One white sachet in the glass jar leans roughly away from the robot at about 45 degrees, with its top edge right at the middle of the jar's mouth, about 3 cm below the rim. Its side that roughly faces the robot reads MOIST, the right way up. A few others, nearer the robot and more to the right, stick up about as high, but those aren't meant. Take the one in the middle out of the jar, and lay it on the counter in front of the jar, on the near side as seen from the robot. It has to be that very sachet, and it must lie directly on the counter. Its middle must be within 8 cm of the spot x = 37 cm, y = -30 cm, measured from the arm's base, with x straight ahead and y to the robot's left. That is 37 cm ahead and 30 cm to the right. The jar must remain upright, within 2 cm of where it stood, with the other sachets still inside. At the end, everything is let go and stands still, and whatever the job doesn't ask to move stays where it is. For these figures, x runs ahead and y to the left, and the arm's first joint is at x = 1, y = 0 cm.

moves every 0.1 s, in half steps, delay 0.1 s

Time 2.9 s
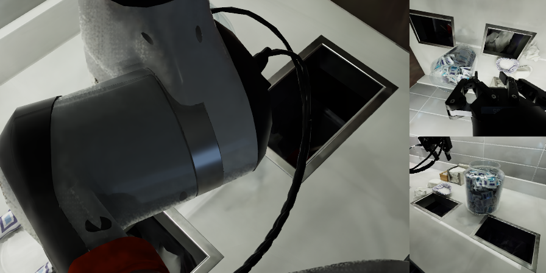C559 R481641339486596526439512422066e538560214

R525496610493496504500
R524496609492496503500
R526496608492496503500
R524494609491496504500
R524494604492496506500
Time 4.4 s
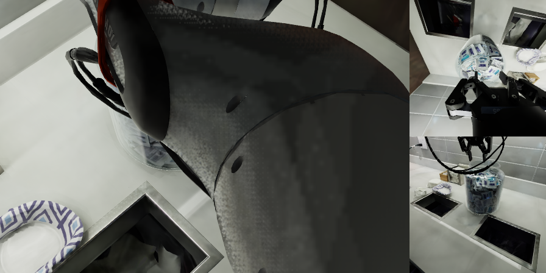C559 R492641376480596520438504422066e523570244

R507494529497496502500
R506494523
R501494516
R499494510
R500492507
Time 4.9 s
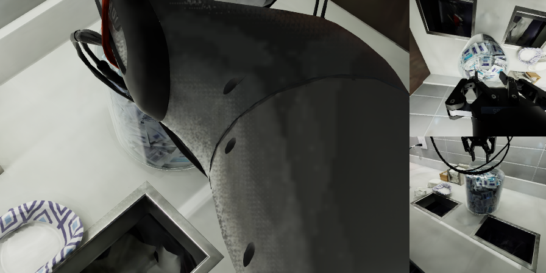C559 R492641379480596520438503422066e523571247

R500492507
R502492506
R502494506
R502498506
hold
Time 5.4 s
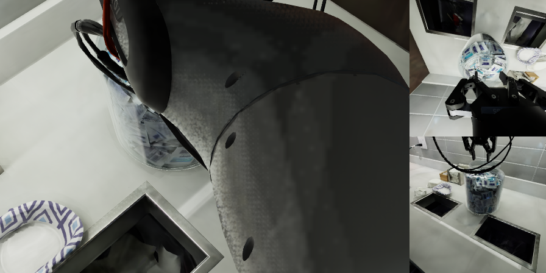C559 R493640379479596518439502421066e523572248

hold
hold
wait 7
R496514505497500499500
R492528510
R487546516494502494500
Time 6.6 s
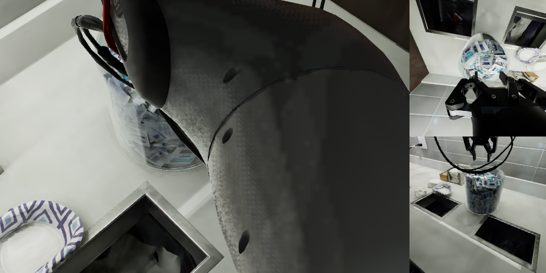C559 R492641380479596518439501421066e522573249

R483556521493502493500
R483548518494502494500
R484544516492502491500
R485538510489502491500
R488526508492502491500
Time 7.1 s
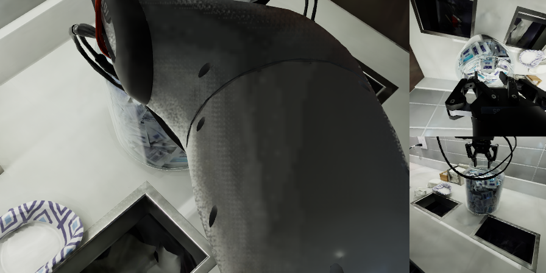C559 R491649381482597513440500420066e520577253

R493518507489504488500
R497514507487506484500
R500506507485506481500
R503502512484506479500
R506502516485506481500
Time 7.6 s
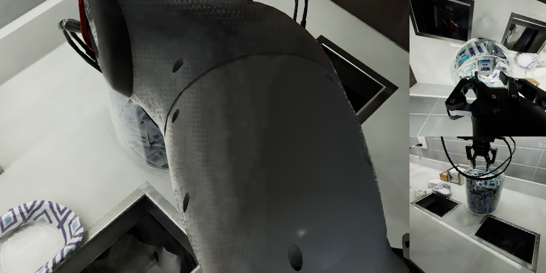C559 R489652380487599504441496419066e517581258

R508504519488506482500
R508512519492506484500
R505516518494506484500
R506518516497506488500
R506520516499506491500
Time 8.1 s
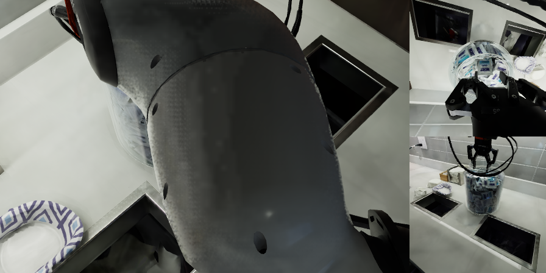C559 R489653380493600496441493419066e515587264

R507518514502506492500
R508516512502508492500
R508510512503508493500
R508506512503506493500
R508502512503506493500
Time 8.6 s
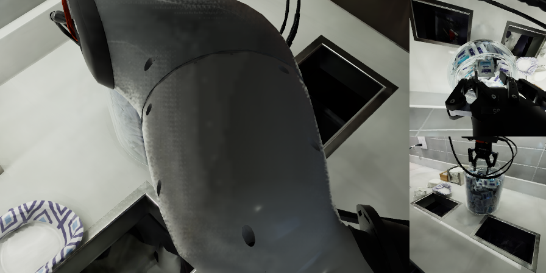C559 R489656380495600495441493420066e514589266

R508502512504506495500
R505502511504506495500
R505502511504506495500
R502502511502506496500
R499502510
R498502508
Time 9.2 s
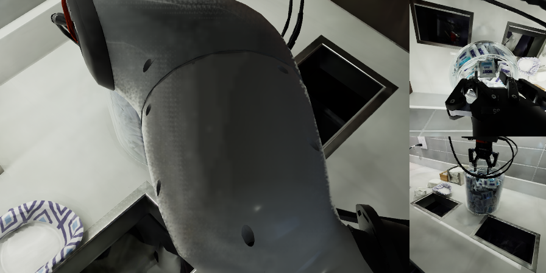C559 R490656381497600495439494421066e514590266

R499502506
R498500504
hold
hold
hold
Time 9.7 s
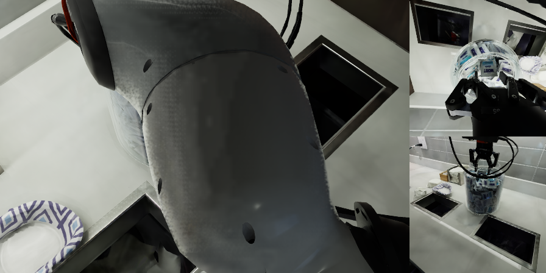C559 R490656382497600496438495421066e514590266

hold
hold
R502500499500500500473
R502500499500500500473
R502500499500500500476
R502500499500500500486
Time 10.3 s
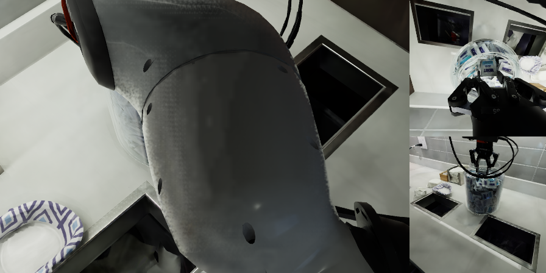C559 R489656382497600496438495421050e514590266

R502500499500500500491
R502500499500500500492
R502502499500500500492
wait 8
R506492494
R509484489
R521482481505500504490
R532482472510500508490
R533478473516498513490
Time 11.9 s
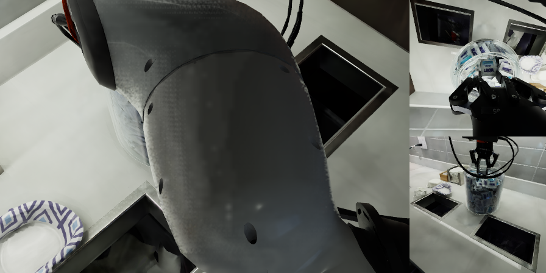C559 R490656382496600498438496422046e515589265

R533474473521498517490
R523456480523496521490
R512440485523496523490
R496418486521494524490
R482400491518494524490
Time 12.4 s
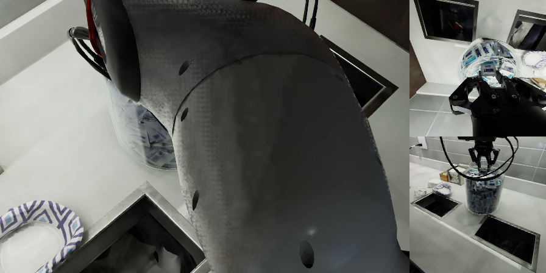C559 R493651383487598512437502422046e519579256

R480384487516494521490
R483376482514494517490
R502386463508494512490
R518400445501494509490
R520436446497494507490
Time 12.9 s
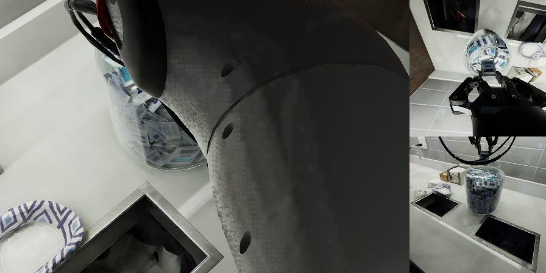C559 R492631383479595523437505423046e523573249

R516466456495494503490
R507488467494494502490
R502500474496494501490
R500500478496494501490
R499498481496492501490
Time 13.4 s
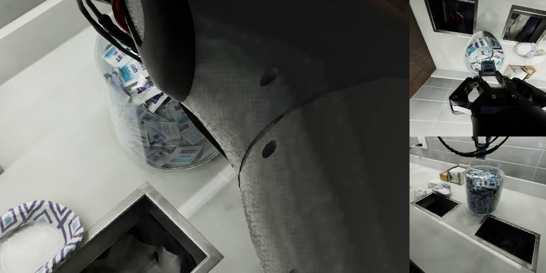C559 R494626379477595523437503423046e525570245

R498494482496494501490
R498492487
R499492491
R498494497
hold
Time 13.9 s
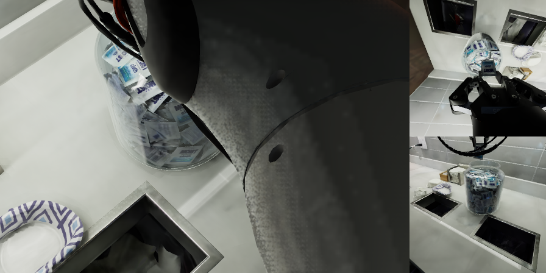C559 R494625377477595520439502421046e525570244

hold
R498504504
R498504504
R498504504
R498502504
R499502506
R501502504
R501502504
R518506481494500494490
R535510455488500489490
R552512434483500485490
R563514422480500480490
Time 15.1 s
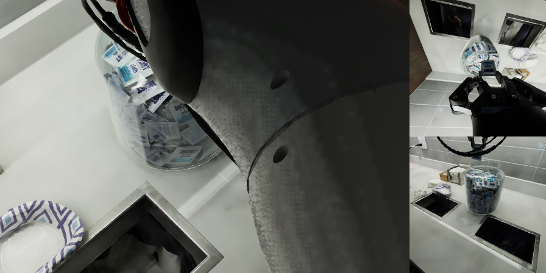C559 R496626374478596516439500421046e526569244

R568516411477502477490
R569520409476502475490
R553516429482504481490
R546534439486506483490
R541552446489506483490
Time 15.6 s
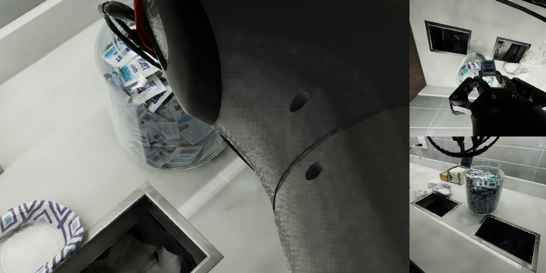C559 R505631361489599502441495419046e528568241

R543568445489506481490
R532552457492506484490
R530554458494506484490
R528556460496504483490
R532566455495504482490
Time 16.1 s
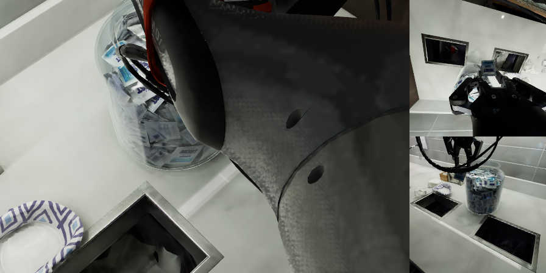C559 R512642354497600493440493420046e528567239

R524550465500504486490
R526552463500504486490
R529556461499504484490
R535564455498504482490
R524548465500504486490
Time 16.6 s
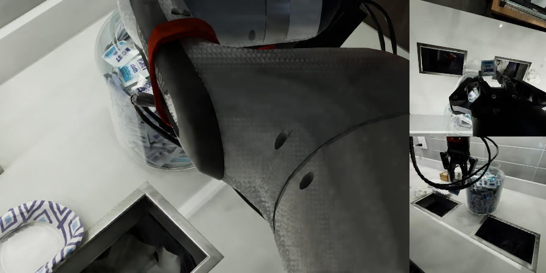C559 R517655347505599487440492420046e528567239

R524552465499504484490
R528554462499504484490
R533564459497504481490
R525550469500504486490
R526554471499502484490
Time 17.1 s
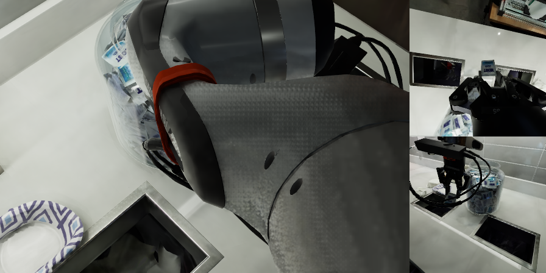C559 R522666340512597481439492421046e528567239

R528560470499502484490
R533570466497502481490
R525556476499502484490
R526560478499502484490
R526564478499502484490
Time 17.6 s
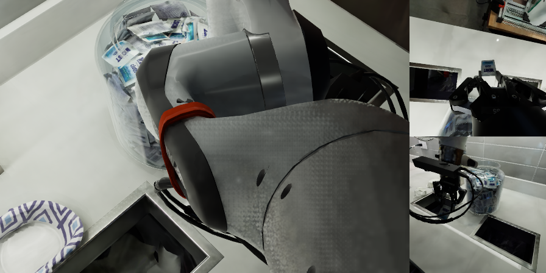C559 R526678333518595476439491422046e528567239

R529568476498502482490
R531576475499502484490
R529574478502502484490
R526564485504502488490
R522554490506502491490
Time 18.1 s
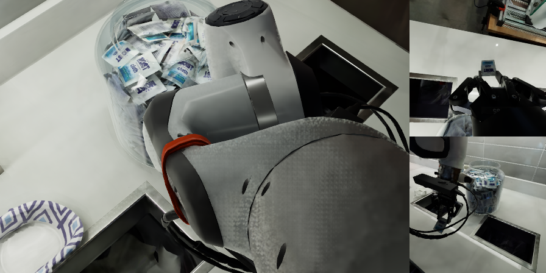C559 R530691327523593471438491422046e526569242

R521542496507502493490
R521534498507502493490
R519528499507502493490
R517524501507502493490
R515516504507502493490
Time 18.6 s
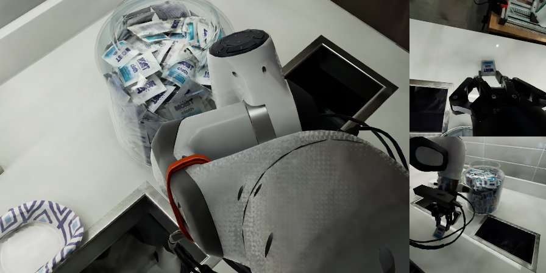C559 R532698324524593471438491422046e525570244

R513514506507502493490
R513514508507502493490
R513518508507502493490
R513520508506502494490
R513516508506502494490
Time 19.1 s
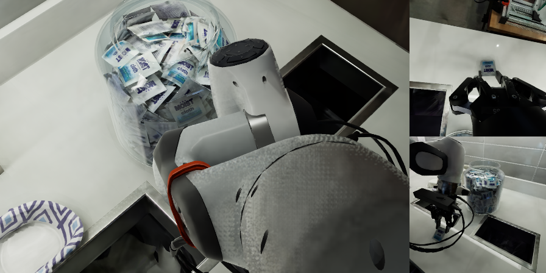C559 R532701324524593471438492422046e525570245

R511510509506502494490
R509506511507502496490
R509502511507502496490
R509500511507502496490
R509500511507502496490
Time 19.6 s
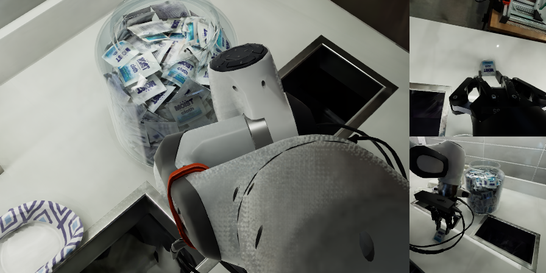C559 R533703324525592471438492422046e524571246

R508500509507500496490
R506500506
hold
hold
R498498497
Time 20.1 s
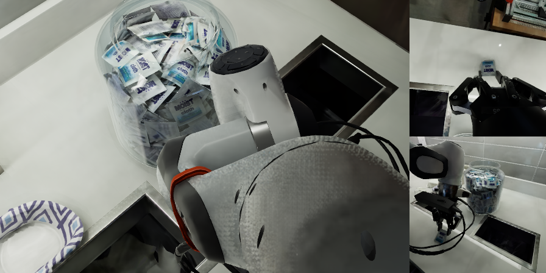C559 R534703325526593473437495422046e524571246

R498496497
R498496497
R499496498
R499496498
hold
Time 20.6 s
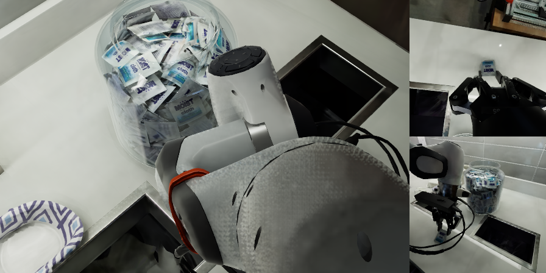C559 R534703325527593474438496422046e524571246

hold
hold
R499498498500500500525
R499498498500500500525
R499500498500500500524
R499500498500500500515
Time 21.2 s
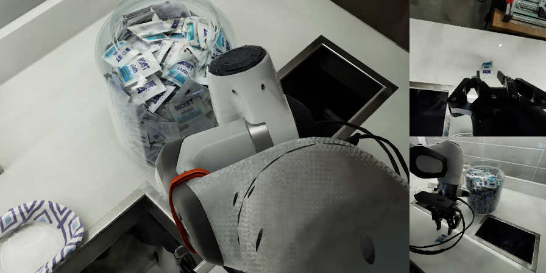C559 R534703325527593474438496422060e524571246

R500500500500500500505
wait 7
R498476504
R493452507
R487408513
R483372514
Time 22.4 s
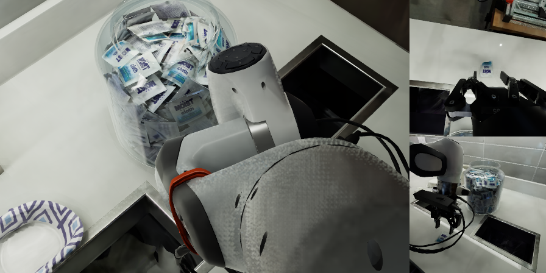C559 R534700326526593475438496422070e525570244

R479348516
R478340517
R483386511
R489434505
R494478499493500497500
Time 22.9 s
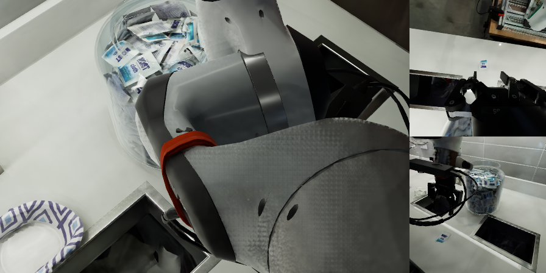C559 R530676329526594476438497422070e529566236

R498500497493500497500
R498504501493500497500
R497504507
R498502508
R498502508
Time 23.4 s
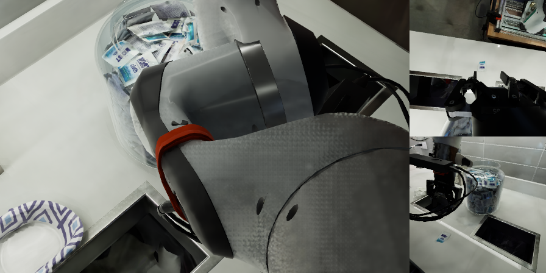C559 R530675328527593474437496422070e528565236

R498500504
hold
hold
hold
hold
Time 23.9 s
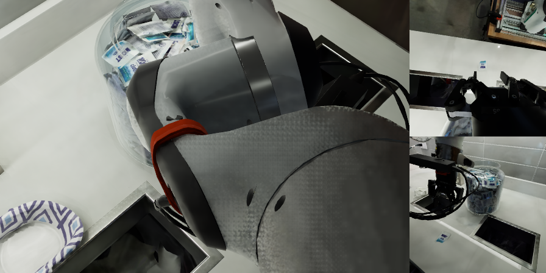C559 R530675329527592473437496422070e528566238

hold
hold
hold
hold
hold
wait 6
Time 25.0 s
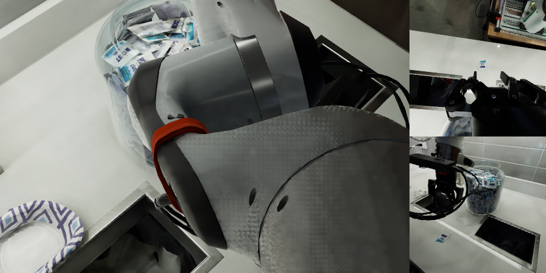C559 R530675329527593473437496422070e528566237

done
